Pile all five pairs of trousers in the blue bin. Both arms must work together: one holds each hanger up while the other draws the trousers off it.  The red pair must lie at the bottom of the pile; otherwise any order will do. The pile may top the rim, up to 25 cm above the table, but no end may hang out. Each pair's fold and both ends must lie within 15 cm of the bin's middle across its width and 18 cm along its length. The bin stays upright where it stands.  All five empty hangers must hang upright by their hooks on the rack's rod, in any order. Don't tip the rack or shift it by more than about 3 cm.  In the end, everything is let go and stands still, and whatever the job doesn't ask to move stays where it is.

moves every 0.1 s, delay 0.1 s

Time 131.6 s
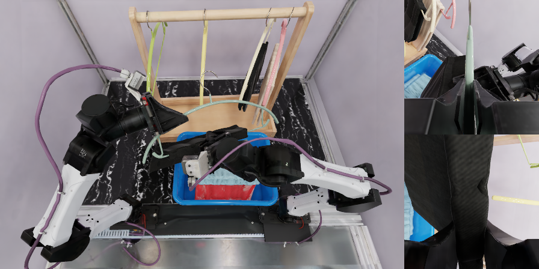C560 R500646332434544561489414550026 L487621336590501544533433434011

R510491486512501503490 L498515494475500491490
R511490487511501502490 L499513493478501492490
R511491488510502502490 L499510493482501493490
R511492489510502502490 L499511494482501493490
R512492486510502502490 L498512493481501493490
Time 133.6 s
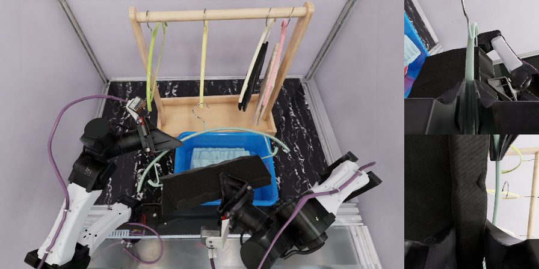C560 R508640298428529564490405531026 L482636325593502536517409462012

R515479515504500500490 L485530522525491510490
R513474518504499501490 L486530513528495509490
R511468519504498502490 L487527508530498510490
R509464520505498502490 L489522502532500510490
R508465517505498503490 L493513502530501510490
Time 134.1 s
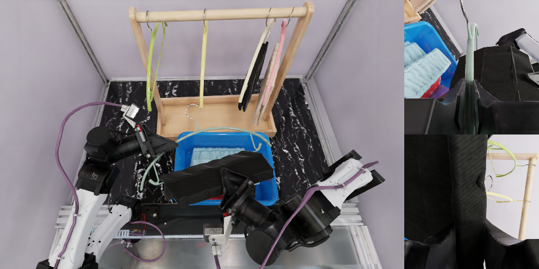C560 R508635301426528562485404525026 L477647329591501542528423443012

R509466516504498504490 L496509502527501509490
R510469515503499503490 L497507504522501509490
R511471514503499503490 L497507504521500508490
R513474507502499503490 L497506504516500507490
R515478501502499503490 L498506504512499505490
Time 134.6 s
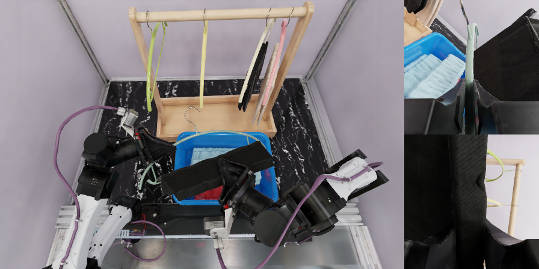C560 R507628304423524559485403520026 L477648328592498540531441425012

R516480498 L498506505508499504490
R517482498500500502490 L498506506506498503490
R517484498 L498506506505498503490
R517487499 L498506506505498503490
R517490500501504500490 L498504505504498502490
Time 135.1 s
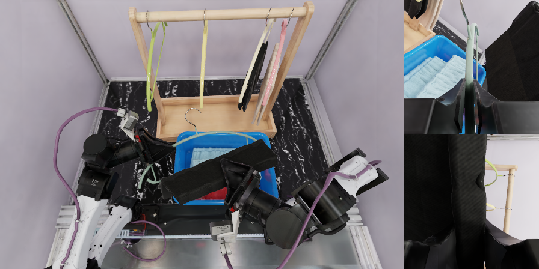C560 R508623300419523554486403520026 L477649328592498539532447421012

R518492503502505500490 L499503504503499502490
R518492507502506500490 L499502502
R518492510502506501490
R517492512502507501490
R517492512502507502490
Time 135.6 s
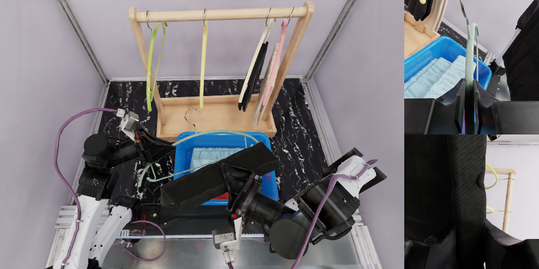C560 R508623298419524553483403519026 L476650329592498540534451420012

R517492512502506502490
R516492511501506502490
R515493511501506501490
R513494509501505501490
R509497507501504500490
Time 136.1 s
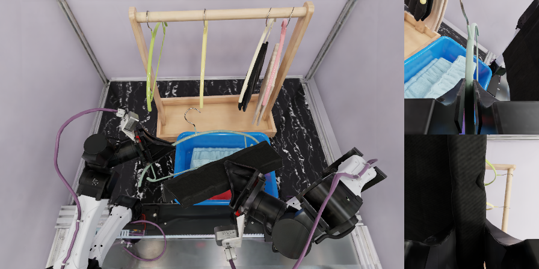C560 R511621300421522557487403520026 L476650329592498540534451420012

R504501503
R502502501
hold
hold
hold
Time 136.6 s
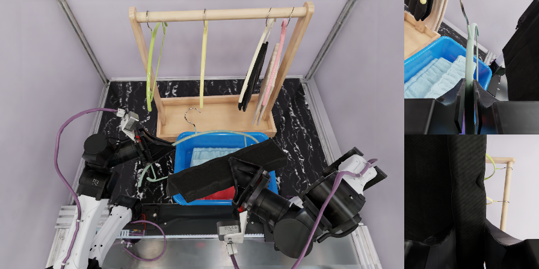C560 R513621301422523559486403519026 L476650329592498540534451420012

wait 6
L504487507504499503490
L508474514509499506490
L508473514509499506490
L509467513514498507490
L508467511515497509490
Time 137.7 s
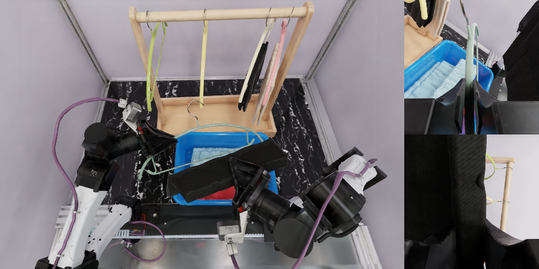C560 R513621301422523559486403519026 L478644335592502540536454419012

L508461509517497510490
R504511505500504502490 L505454504520496510490
R510523510499509503490 L501457500519494510490
R514531514499513504490 L499463497517493511490
R516533518499516503490 L490466489516492510490
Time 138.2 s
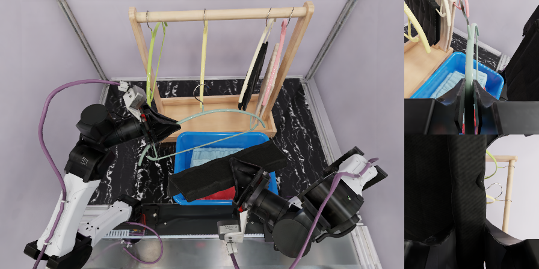C560 R514626302424522561488403520026 L482627336590503542542473413012

R517533521499517503490 L482468482515491509490
R518534524499517501490 L477471479514490508490
R518534528500516500490 L472476474512491506490
R519532531501515500490 L468481471510491505490
R518530531501514500490 L465486470509491504490
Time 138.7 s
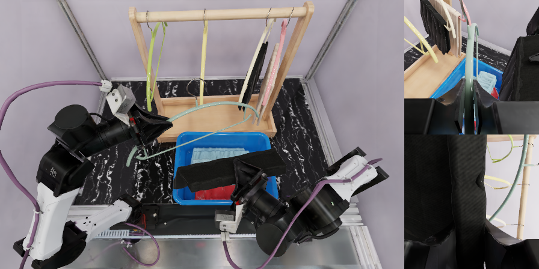C560 R518638309434524571492404525026 L475615327586503551551489414012

R513527530500512501490 L463488467508492502490
R508524530499509501490 L462490468508492501490
R504525529499507500490 L460492470508491500490
R500520520499503499490 L472494479506494501490
R496518522498500498490 L471496481506494500490
